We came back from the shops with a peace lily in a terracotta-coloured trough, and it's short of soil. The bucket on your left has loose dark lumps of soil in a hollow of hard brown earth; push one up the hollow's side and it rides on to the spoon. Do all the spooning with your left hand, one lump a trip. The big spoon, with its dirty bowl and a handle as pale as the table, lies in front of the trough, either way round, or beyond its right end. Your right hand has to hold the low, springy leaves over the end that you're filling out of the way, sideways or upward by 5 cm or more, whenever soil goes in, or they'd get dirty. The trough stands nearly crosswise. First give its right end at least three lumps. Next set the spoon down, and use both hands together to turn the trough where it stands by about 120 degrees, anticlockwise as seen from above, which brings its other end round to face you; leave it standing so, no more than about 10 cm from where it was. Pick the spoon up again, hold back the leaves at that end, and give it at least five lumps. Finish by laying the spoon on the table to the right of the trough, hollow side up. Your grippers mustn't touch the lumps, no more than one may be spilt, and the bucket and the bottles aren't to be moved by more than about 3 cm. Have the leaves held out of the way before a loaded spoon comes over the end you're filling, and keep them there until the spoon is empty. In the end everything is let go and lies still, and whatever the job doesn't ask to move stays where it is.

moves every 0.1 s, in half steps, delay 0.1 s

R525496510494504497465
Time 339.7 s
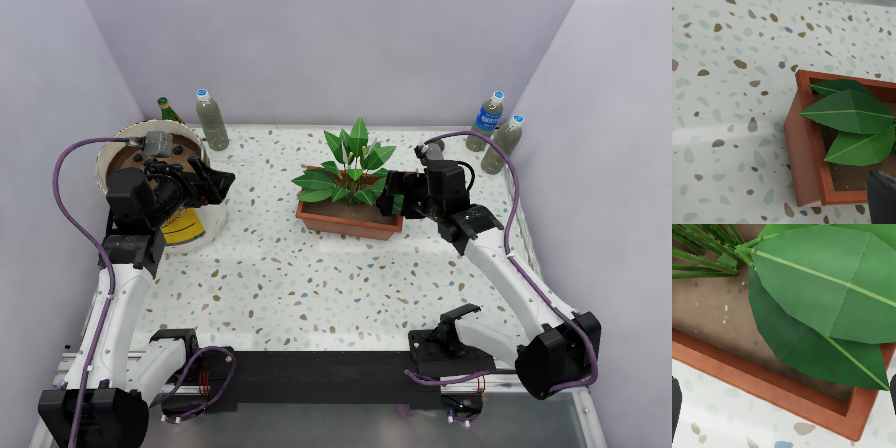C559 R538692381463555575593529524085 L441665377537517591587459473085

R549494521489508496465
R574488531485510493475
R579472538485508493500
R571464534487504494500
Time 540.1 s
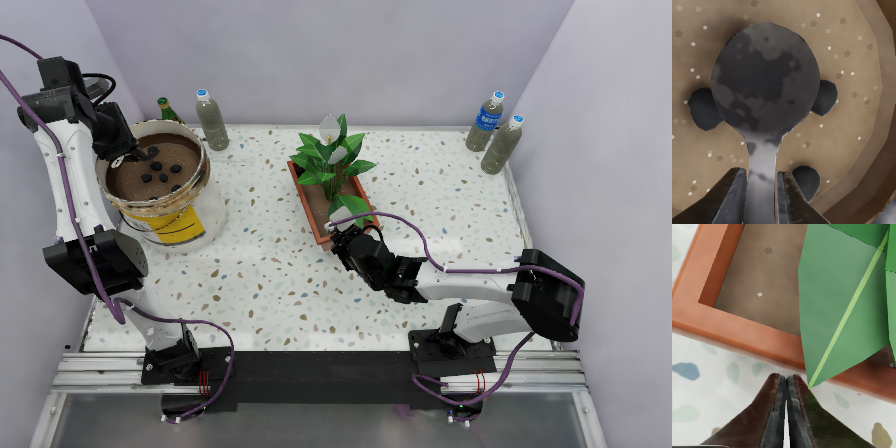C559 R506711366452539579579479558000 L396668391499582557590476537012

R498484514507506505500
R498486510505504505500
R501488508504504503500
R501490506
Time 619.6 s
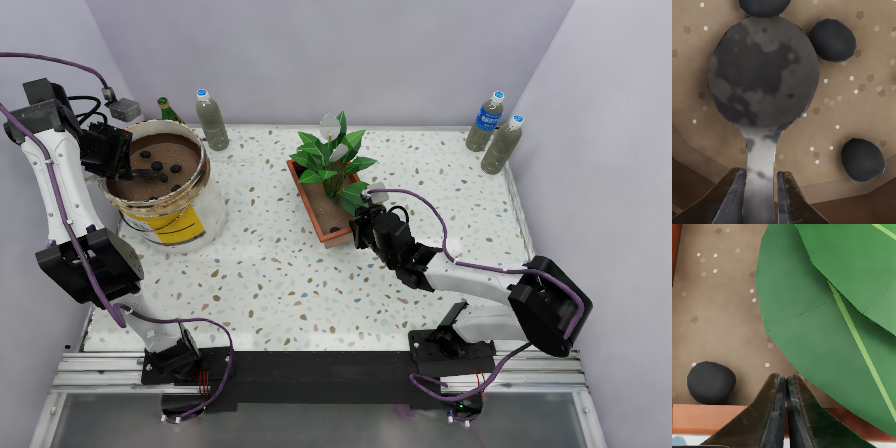C559 R514709378455534583589513543000 L391675384518583552593503463012

R502508498 L504496511
R502508498 L503496505
R502508498 L502496502
R502508498 L502494500
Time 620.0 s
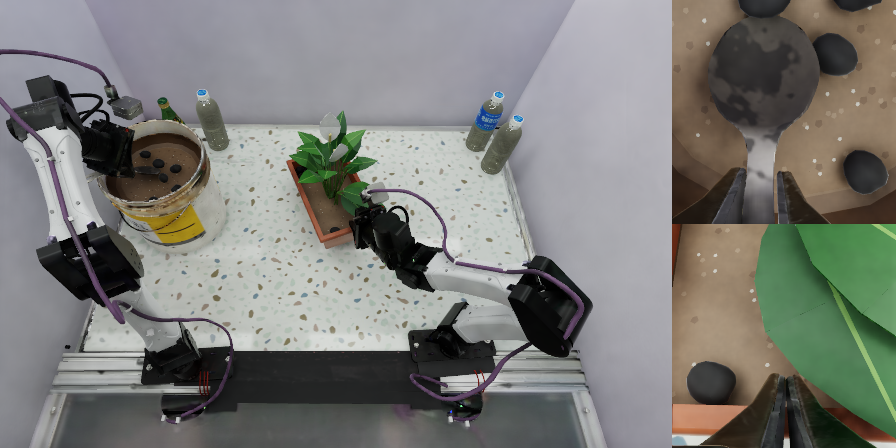C559 R514709378455534583589513543000 L391675386519583552593503462012

R502508498 L502496500
R502508498 L502496500
R502508498 L500496500
R502508498 L502496500
R502508498
R502508498
R502508498
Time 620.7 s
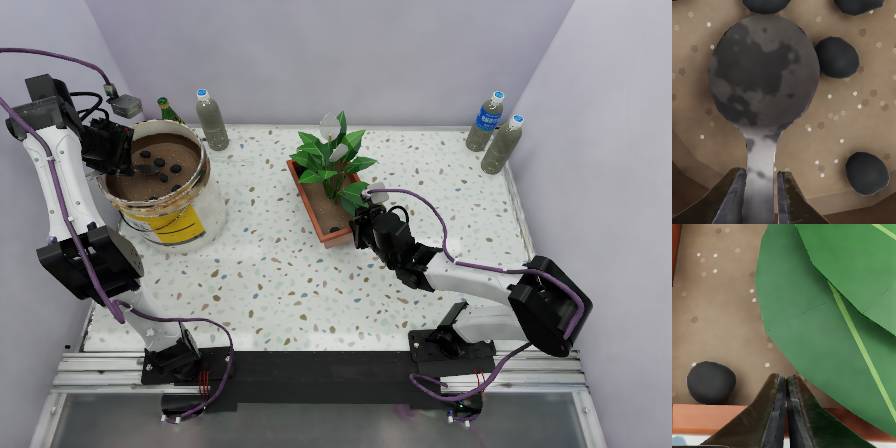C559 R514709378455534583589513543000 L391674386518583553593504462012

R502508498
R502508498
R502508498
R502508498
R502508498
R502508498 L503502505
R502508498 L504504511500502498490
R502508498 L504504511
R502508498 L504502515500504500490
R502508498 L503498517
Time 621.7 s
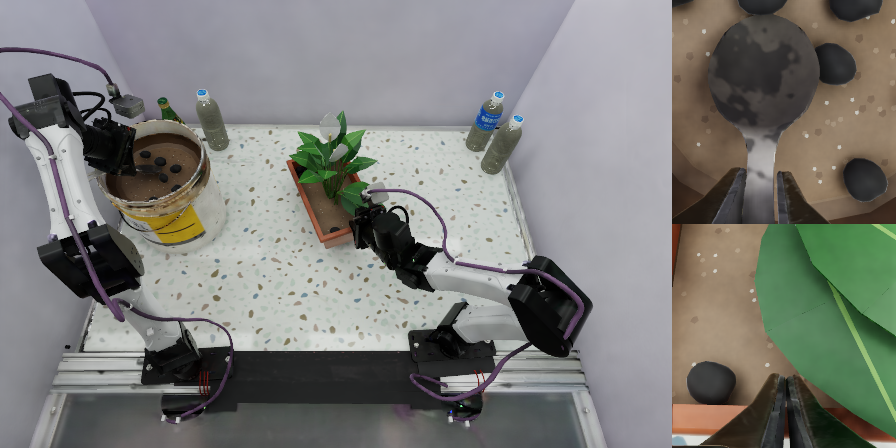C559 R514709378455534583589513543000 L392675387519583552592503461012

R502508498 L505498517
R502508498 L506500515500504500490
R502508498 L506500515
R502508498 L502498514502502500490
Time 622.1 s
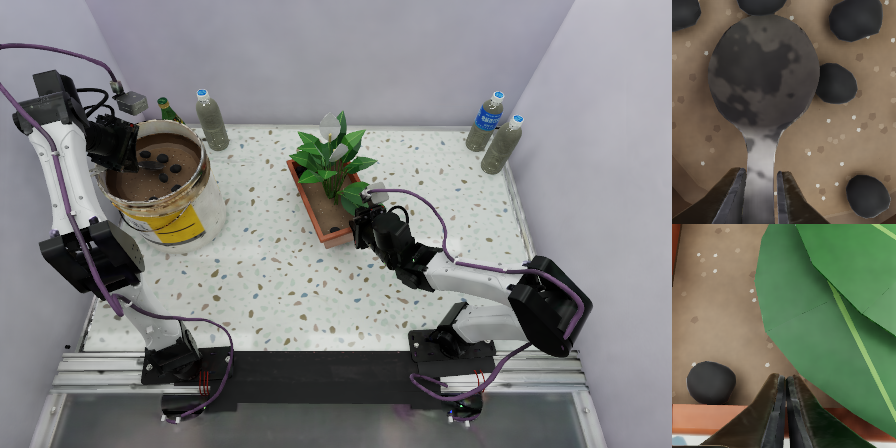C559 R514709378455534583589513543000 L392675390520583552591503460012

R502508498 L503500509
R502508498
R502508498
R502508498
R502508498
R502508498
R502508498
R502508498
R502508498 L503500509502502500490
R502508498 L507500517502504500490
R502508498 L508500526502506500490
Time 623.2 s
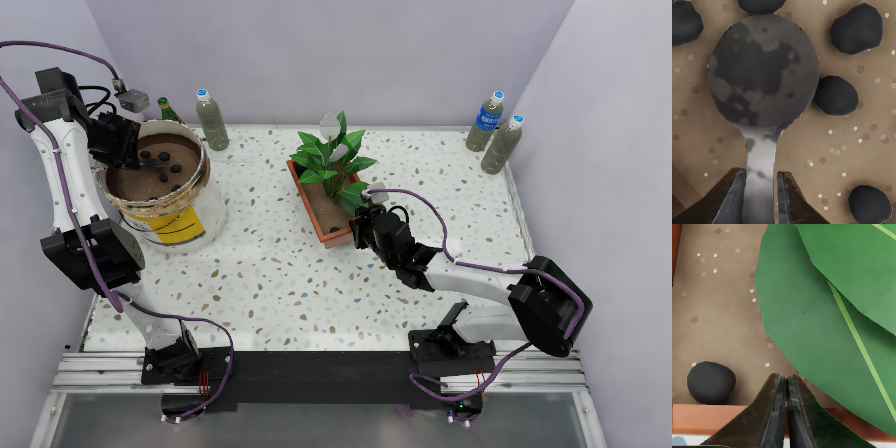C559 R514709378455534583589513543000 L393675391520583552591504459012

R502508498 L509502532502506500490
R502508498 L506500534504506501490
R502508498 L507500530504506501490
R502508498 L507500530504506501490
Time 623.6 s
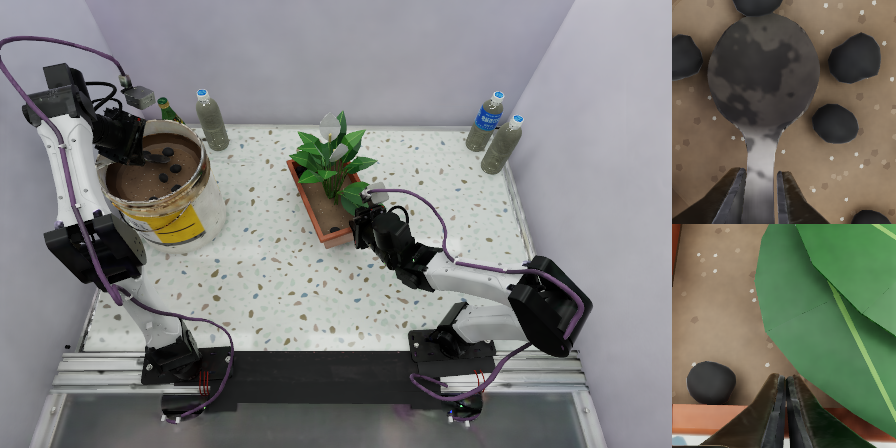C559 R514709378455534583589513543000 L395675395522582552590504456012

R502508498 L506500534504506501490
R502508498 L506500536504506501490
R502508498 L506500534504506501490
R502508498 L504500523
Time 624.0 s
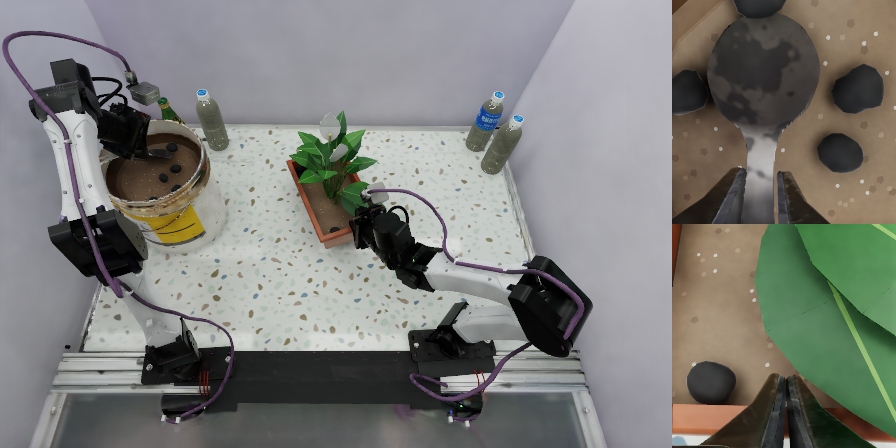C559 R514709378455534583589513543000 L396676399523582553589505454012

R502508498 L505498517
R502508498 L504496515504504501490
R502508498 L505494517
R502508498 L505492519506504501490
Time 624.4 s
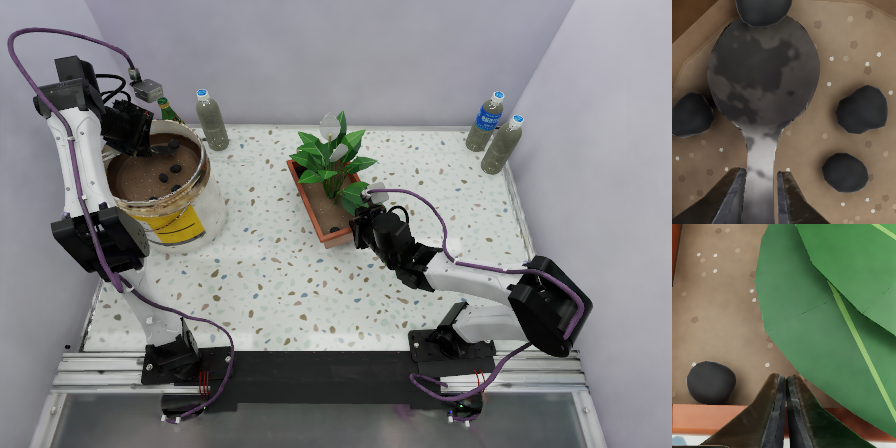C559 R514709378455534583589513543000 L397676401523582553588506453012

R502508498 L505492521506504503490
R502508498 L505492519506504503490
R502508498 L501492516
R502508498 L498494512
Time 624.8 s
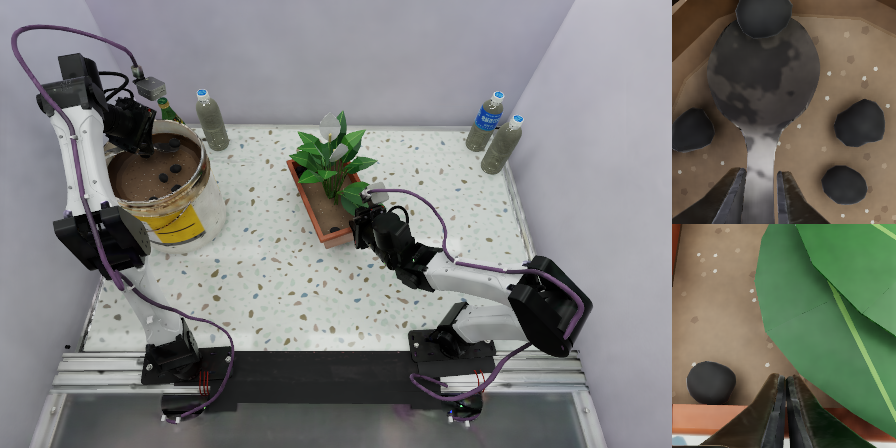C559 R514709378455534583589513543000 L398675403524581554587507452012

R502508498 L496496510
R502508498 L494496509
R502508498 L494496509
R502508498 L494496509
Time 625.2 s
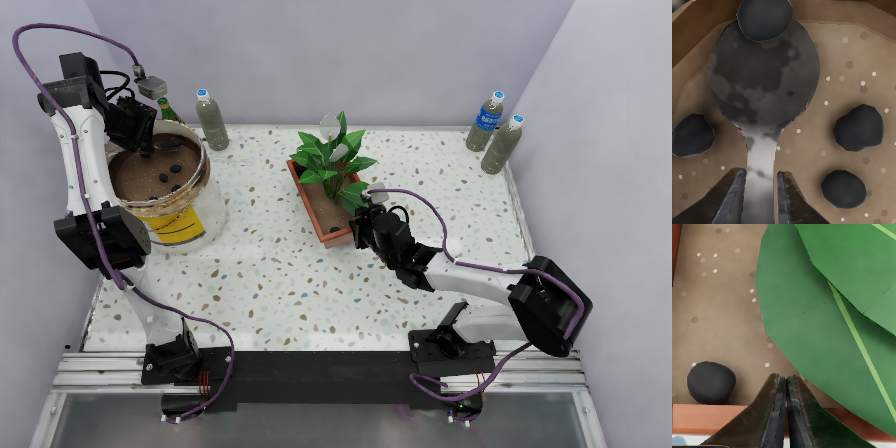C559 R514709378455534583589513543000 L398675404524581554587507451012

R502508498 L497498506
R502508498
R502508498
R502508498
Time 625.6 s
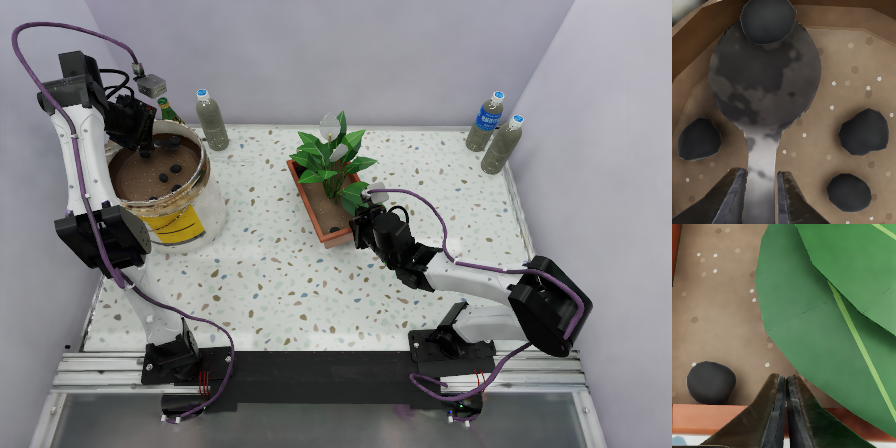C559 R514709378455534583589513543000 L398674404523580555587508451012

R502508498 L500496502
R502508498 L500492502502500500490
R502508498 L500488500504500501490
R502508498 L500488498
R502508498 L502482498506500501490
R502508498 L504476499508502503490
